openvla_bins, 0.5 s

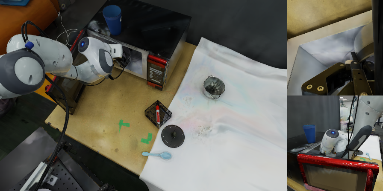R -97 -204 1085, 46 4 89, -64 -69 36, 7. Camera 966, 0 -46 -89

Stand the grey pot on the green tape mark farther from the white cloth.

114 169 91 123 96 74 0
